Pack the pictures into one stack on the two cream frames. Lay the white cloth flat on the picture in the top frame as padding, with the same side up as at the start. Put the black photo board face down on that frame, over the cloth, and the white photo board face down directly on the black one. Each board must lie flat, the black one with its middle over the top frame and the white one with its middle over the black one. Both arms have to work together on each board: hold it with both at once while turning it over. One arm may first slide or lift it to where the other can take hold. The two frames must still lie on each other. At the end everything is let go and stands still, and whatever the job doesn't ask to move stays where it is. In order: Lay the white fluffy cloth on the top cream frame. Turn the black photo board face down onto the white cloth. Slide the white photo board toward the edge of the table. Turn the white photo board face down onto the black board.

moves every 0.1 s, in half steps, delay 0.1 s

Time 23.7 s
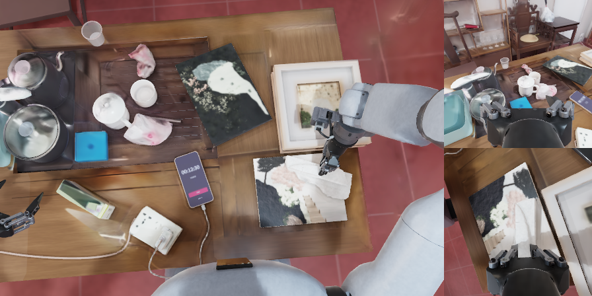C578 R573770292491593465523536590025e590617283 L394711275525557578595501469090e409683135

hold
hold
hold
hold
hold
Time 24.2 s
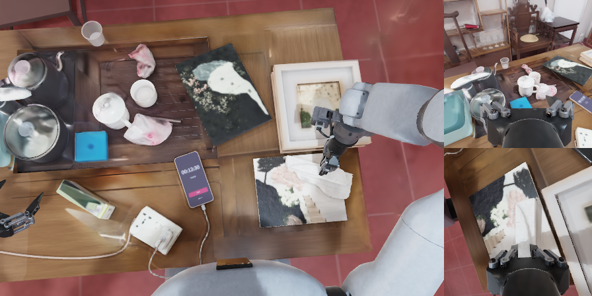C578 R573769291491593465523536590025e590617283 L394711275525557578595501469090e409683135

hold
hold
R500500500500500500508
hold
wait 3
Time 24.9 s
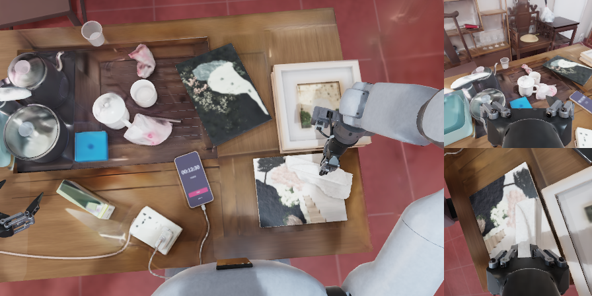C578 R573769291491593465523536590025e590617283 L394711275525557578595501469090e409683135

hold
hold
hold
hold
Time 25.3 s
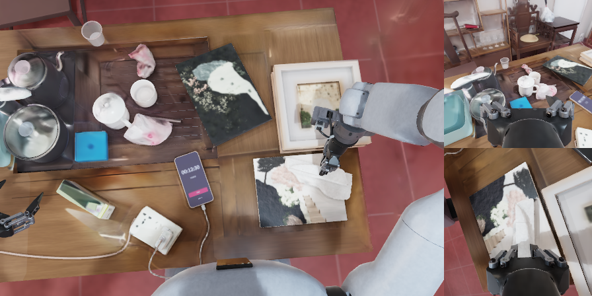C578 R573769291491593465523536590026e590617283 L394711275525557578595501469090e409683135

hold
hold
hold
hold
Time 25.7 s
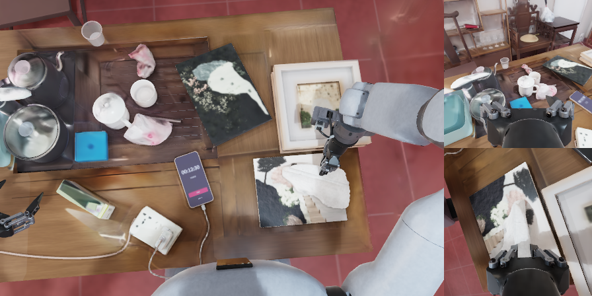C578 R573769291491593465523536590026e589617282 L394711275525557578595501469090e409683135

R500480504
R500462509
R500452520502498501500
R501450522503496499500
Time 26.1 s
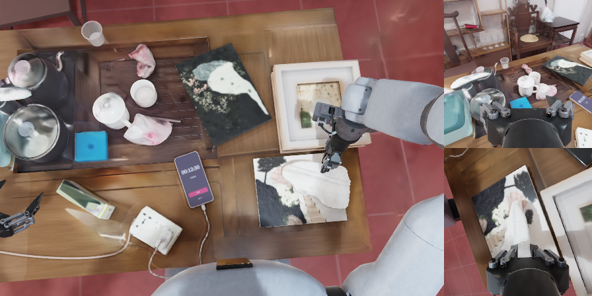C578 R573763293491593465523536590026e589613280 L394711275525557578595501469090e409683135

R502448540507492499508
R503448554510490498500
R501448562512490499500
R501446564513488499500
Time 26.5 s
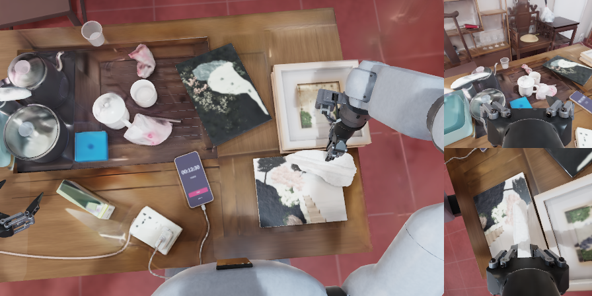C578 R574753302494595469518531593026e587607276 L394711275525557578595501469090e409683135

R502446566513486499500
R500446565513486499500
R500446565513488499500
R500444565512488499500
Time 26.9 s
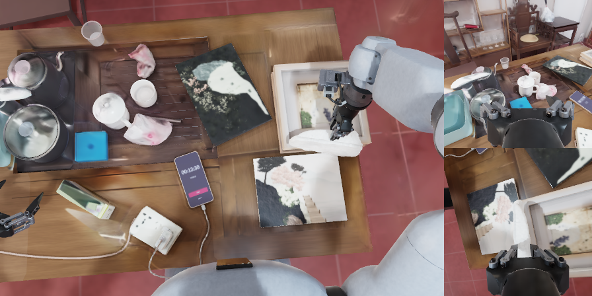C578 R575742315498597477509523597027e585603273 L394711275525557578595501469090e409683135

R499466541506492501500e508494492
R497488516e513502495
hold
R496502498
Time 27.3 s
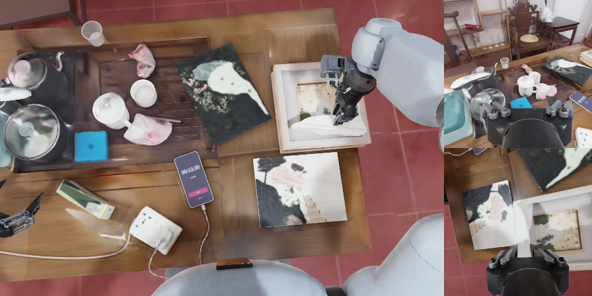C578 R575738320499598480506520598027e585601271 L394711275525557578595501469090e409683135

hold
hold
hold
hold
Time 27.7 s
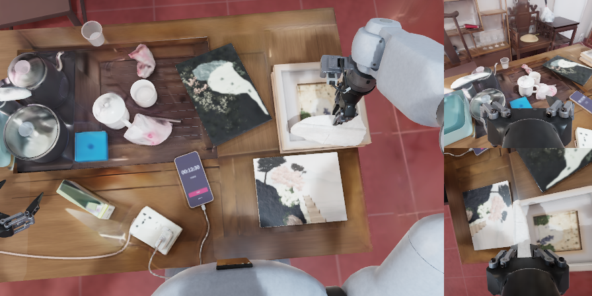C578 R575738320498598480506520598027e585601271 L394711275525557578595501469090e409683135

hold
hold
hold
hold
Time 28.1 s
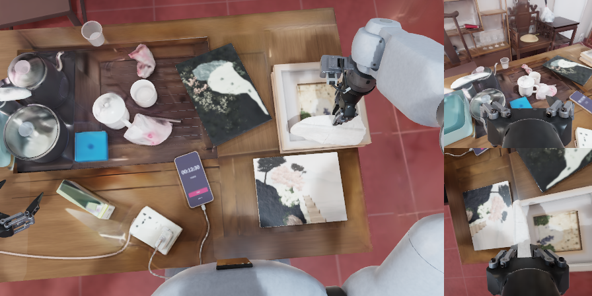C578 R575738320498598480506520598027e585602271 L394711275525557578595501469090e409683135

hold
hold
hold
hold
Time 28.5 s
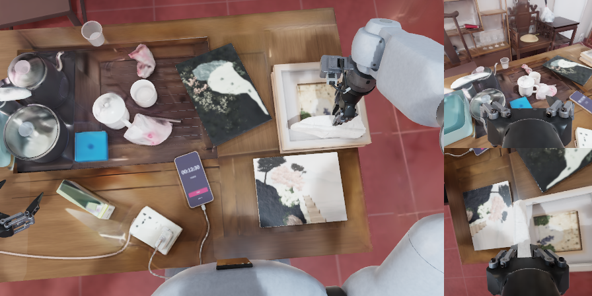C578 R575738320498598480506520598027e585602271 L394711275525557578595501469090e409683135

hold
hold
hold
hold
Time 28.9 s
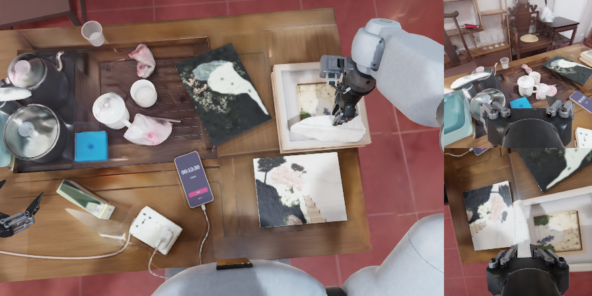C578 R575738320498598480506520598027e585602271 L394711275525557578595501469090e409683135

hold
hold
hold
hold
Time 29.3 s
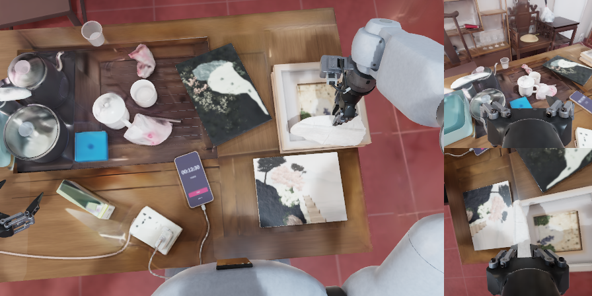C578 R575738320498598480506520598027e585602271 L394711275525557578595501469090e409683135

hold
hold
hold
hold
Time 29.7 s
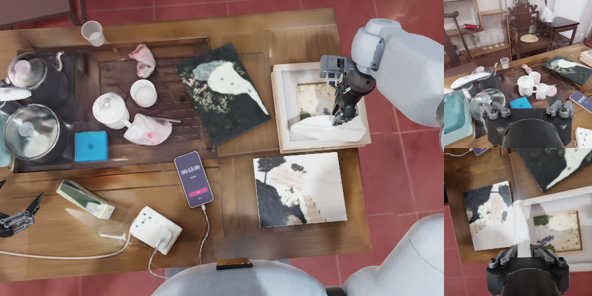C578 R575738320498598480506520598027e585602271 L394711275525557578595501469090e409683135

hold
hold
hold
hold
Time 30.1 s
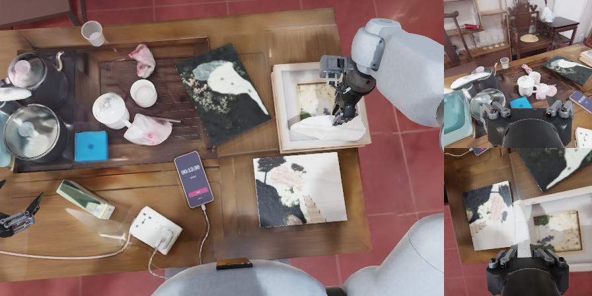C578 R575738320498598480506520598027e585602271 L394711275525557578595501469090e409683135

hold
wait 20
R501504513
R500506524
R502508531
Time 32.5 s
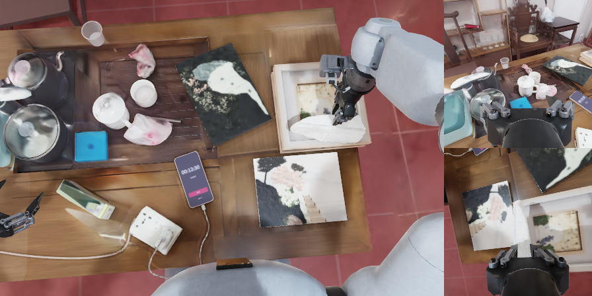C578 R575739322498598480506520598027e585603273 L394711275525557578595501469090e409683135

R501506533
R499508532
R499506532
R500504524e509516510
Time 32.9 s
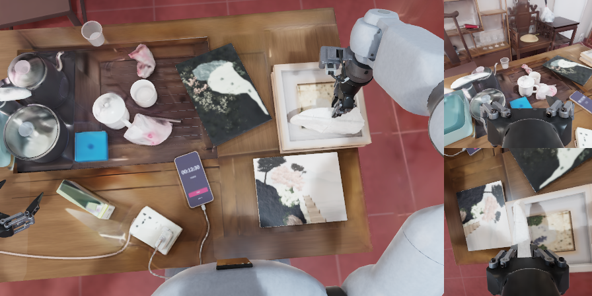C578 R575741327498598480506520598027e585607276 L394711275525557578595501469090e409683135

R500506524e510518511
R499510528
R500512530
R502512531
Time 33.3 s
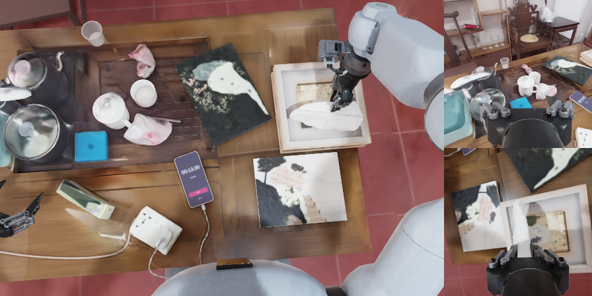C578 R576743332498598480506520598027e585611280 L394711275525557578595501469090e409683135

R500512530
R500510530
R499506522
R499508522e507518510
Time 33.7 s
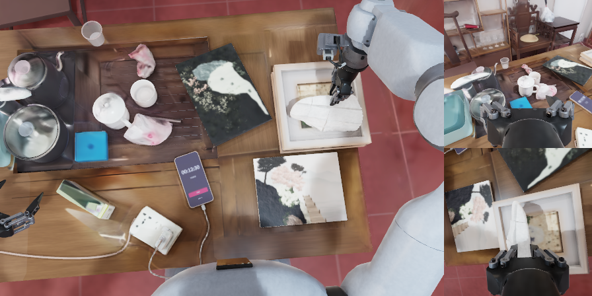C578 R576745337498598480506520598027e584615283 L394711275525557578595501469090e409683135

R498514523e507524514
R500518526
R501518527
R503516528
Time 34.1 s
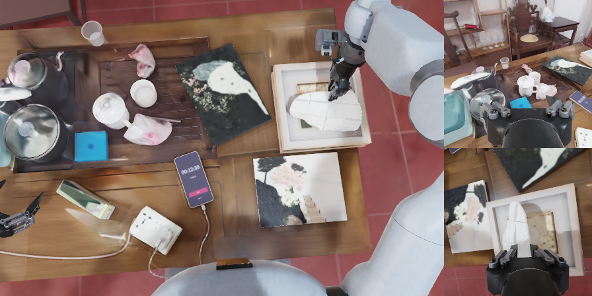C578 R576749341498598480506520598027e584619286 L394711275525557578595501469090e409683135

R501516527
R499510522
R497512521
R497514523
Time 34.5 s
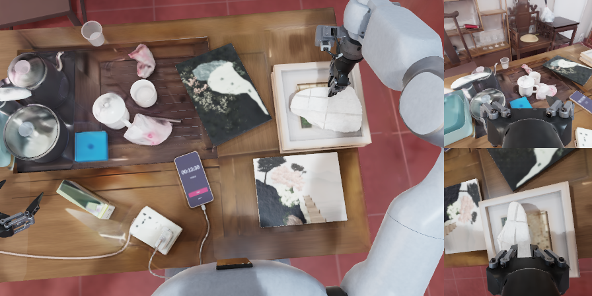C578 R577752345498598480506520598027e583624289 L394711275525557578595501469090e409683135

R498520523
R498518523
R498518525
R498514523e502526510
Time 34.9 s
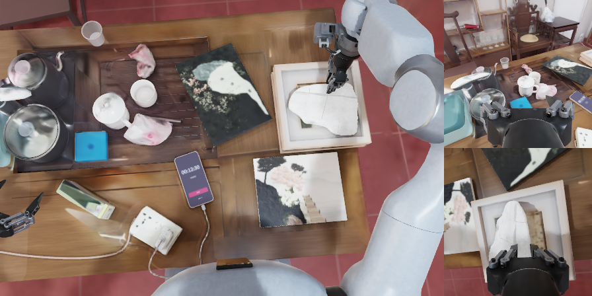C578 R577756349498598480506520598027e582629291 L394711275525557578595501469090e409683135

R499516522e504528511
R499520522
R501520522
R500518520
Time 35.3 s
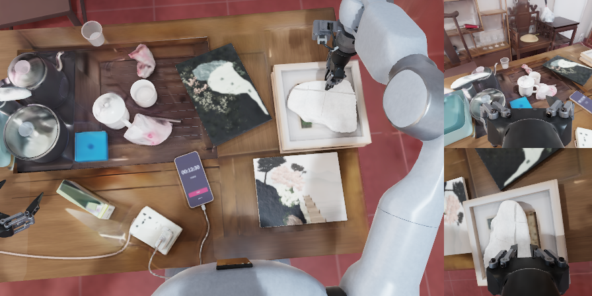C578 R577760353498598480506520598027e582635294 L394711275525557578595501469090e409683135

R497516521
R495512515
R496510514
R496510514
